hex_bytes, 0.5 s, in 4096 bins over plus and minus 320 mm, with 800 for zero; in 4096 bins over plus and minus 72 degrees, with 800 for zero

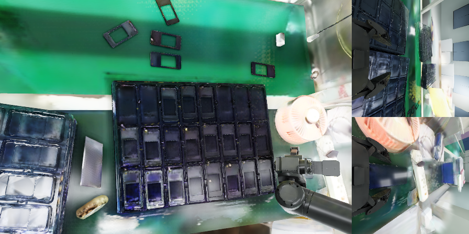R 779 841 -15, 72 69 -4, -5 0 -100, 92. L -394 626 -16, -3 58 81, 100 1 3, 92. Camera 845, 33 93 17, 94 -33 0

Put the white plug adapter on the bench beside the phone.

86B80279A803800804000800800800800800800000
